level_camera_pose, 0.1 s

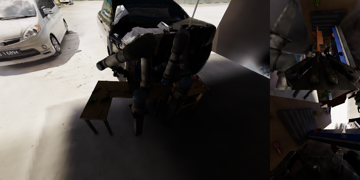R 120 775 1021, -73 64 24, -58 -77 27, 87. L -58 693 893, 78 62 -3, 4 0 100, 10. Camera 1448, 0 71 70, 100 0 0
R530694505427564524442423527087 L485673473578562497504500600010

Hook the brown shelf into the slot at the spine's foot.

R530695505427564524441424527087 L485673473578562497504500600000
